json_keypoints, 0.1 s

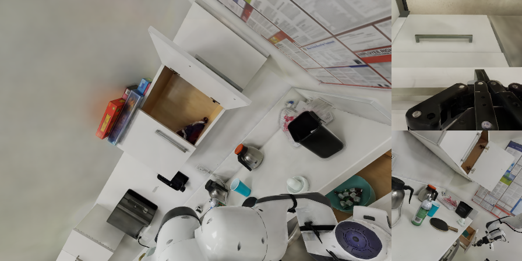R 437 -362 -126, 36 21 -91, -47 88 1, 0. Camera 106 -659 637, 66 74 -9, 38 -43 -82
{"arm": {"points": [393.5, -386.4, -17.4, 441.8, -370.4, -126.5, 432.4, -352.7, -126.2]}}

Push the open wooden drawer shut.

{"arm": {"points": [444.3, -363.6, -16.7, 494.4, -350.1, -125.3, 485.4, -332.2, -125.4]}}
